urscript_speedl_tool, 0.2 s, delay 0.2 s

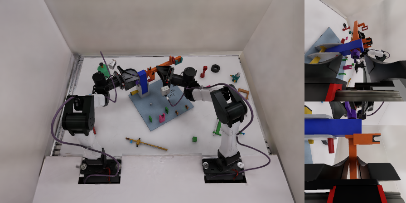R 21 754 634, -95 0 30, 0 -100 0, 24. L -95 763 573, 87 2 50, 18 -94 -28, 81. Camera 950, -1 87 50, 100 1 0

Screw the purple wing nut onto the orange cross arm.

speedl(in_tool([0.000, 0.000, 0.000, 0.00, 0.00, 0.00]), a=5) # right
rq_move(255) # right
speedl(in_tool([0.001, 0.002, 0.000, 0.01, 0.01, 0.01]), a=5) # left
rq_move(33) # left
